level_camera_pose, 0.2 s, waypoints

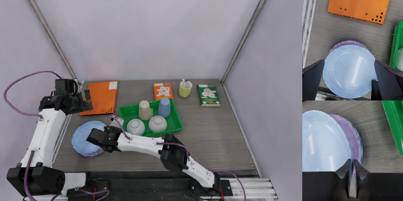R -253 778 357, -24 69 69, 89 44 -13, 5. L -369 633 451, -18 76 62, 97 1 26, 85. Camera 882, -1 78 62, 100 2 0
R437694339476569569589544487005 L408658363482576562597501526085

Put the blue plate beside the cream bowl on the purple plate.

R435697341478566572587546484000 L401654364483571568597501523087
